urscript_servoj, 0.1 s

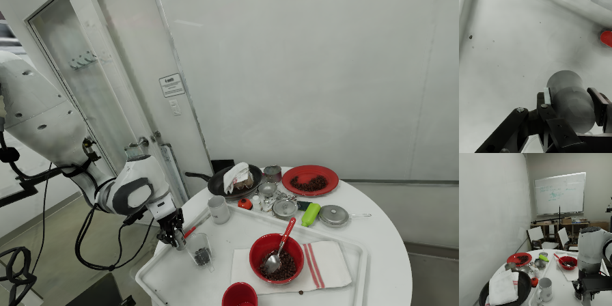R joints 20 20 0 -147 1 167 77, 412 145 94, -1 -1 -100, 85 53 -1, 38. Camera 295 -426 597, 57 72 -39, 69 -68 -24
servoj([0.3459, 0.3501, -0.0021, -2.5713, 0.0229, 2.9060, 1.3450])
rq_move(137)

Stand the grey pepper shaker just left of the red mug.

servoj([0.3497, 0.1399, -0.0129, -2.6115, 0.0159, 2.7406, 1.3433])
rq_move(254)
